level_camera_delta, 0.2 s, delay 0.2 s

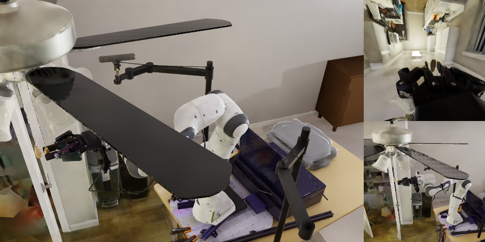R -416 746 853, -89 2 -45, 45 1 -89, 33. Camera 1510, 0 59 81, 100 0 0

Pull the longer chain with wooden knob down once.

R494497493498499501467
